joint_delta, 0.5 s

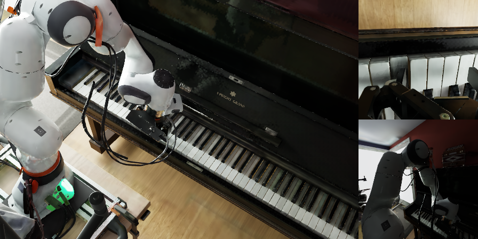R joints -1 21 -14 -146 50 157 -65, 383 -114 0, 0 21 -98, -4 98 21, 88. Camera -238 -695 1240, 47 34 -81, 59 -81 0

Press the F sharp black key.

R512466449537384437588500
